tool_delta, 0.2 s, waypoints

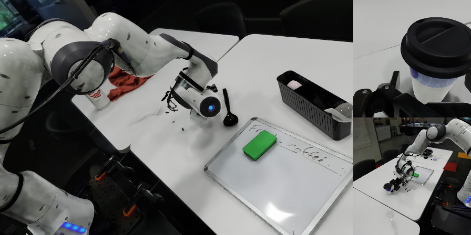R -174 635 855, -22 45 87, 97 0 24, 89. Camera 681, -28 63 73, 91 41 0

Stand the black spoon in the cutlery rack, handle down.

R502496471502500499499
